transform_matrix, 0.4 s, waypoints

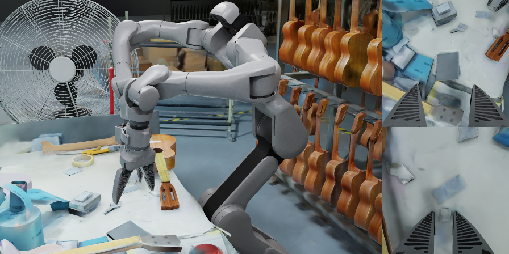R 365 -121 20, -1 0 -100, 95 -32 -1, 43. L 464 311 187, 6 -16 -98, -94 -34 0, 118. Base. Camera 734 1521 853, -33 -88 -34, -94 35 0
right matrix: 0.322 0.946 -0.012 0.365 0.947 -0.323 -0.001 -0.121 -0.005 -0.011 -1.000 0.020; gripper: 0.043
left matrix: 0.337 -0.940 0.058 0.464 -0.926 -0.342 -0.163 0.311 0.173 0.002 -0.985 0.187; gripper: 0.118
base: 0.000 0.000 0.000

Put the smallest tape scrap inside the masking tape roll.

right matrix: 0.322 0.947 -0.011 0.366 0.947 -0.322 -0.001 -0.121 -0.004 -0.010 -1.000 0.015
left matrix: 0.337 -0.940 0.057 0.464 -0.925 -0.342 -0.163 0.311 0.172 0.002 -0.985 0.187
